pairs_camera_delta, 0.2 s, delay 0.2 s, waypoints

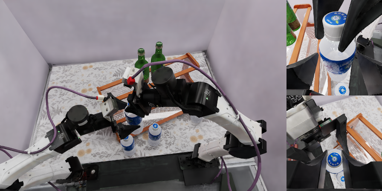R -52 33 608, -88 5 48, 25 -81 53, 29. L -37 73 667, 93 -29 21, 36 78 -51, 89. Camera 953, -2 -54 -84

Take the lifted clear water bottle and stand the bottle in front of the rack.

R: position x=+0 y=-3 z=-5 rotation rx=+0.9 ry=-1.9 rz=-0.4 grip=-29 | L: position x=-20 y=+9 z=-5 rotation rx=-1.2 ry=-1.4 rz=+1.0 grip=+3
